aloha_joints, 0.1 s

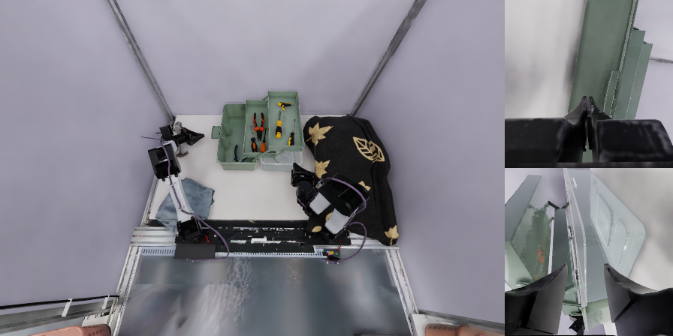R joints 37 99 9 75 43 100, 324 -170 96, 98 -11 -18, -17 3 -98, 49. L joints 22 144 101 6 64 -56, 563 351 66, 66 -71 -26, 19 -18 97, 0. Camera -177 29 982, 49 2 -87, 1 -100 -2
[0.384, 2.520, 1.768, 0.101, 1.122, -0.977, 0.00, 0.650, 1.721, 0.163, 1.313, 0.757, 1.741, 0.57]

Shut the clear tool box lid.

[0.384, 2.520, 1.768, 0.101, 1.122, -0.977, 0.00, 0.614, 1.738, 0.212, 1.316, 0.689, 1.716, 0.58]
